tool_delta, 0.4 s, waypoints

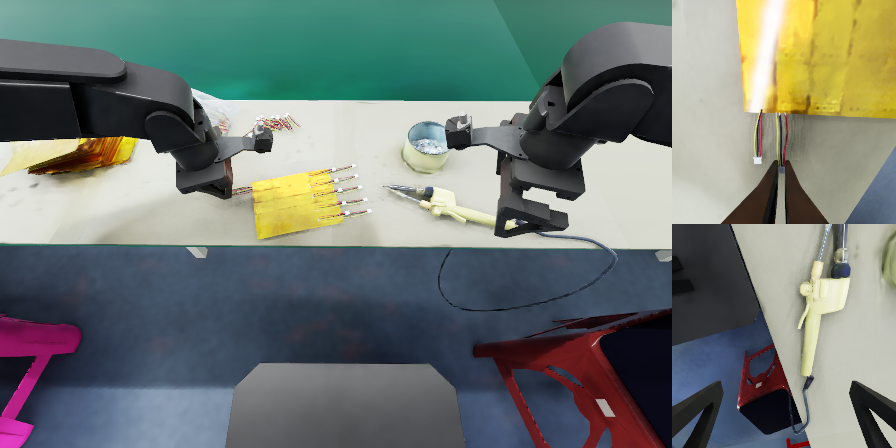R 221 320 225, 0 100 0, 28 0 96, 99. L -184 401 294, 8 100 2, 27 0 -96, 5. Base. Camera 426, 0 86 50, 100 0 0

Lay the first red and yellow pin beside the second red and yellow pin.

R500500500500500500501 L501503503501501504496 B500500500
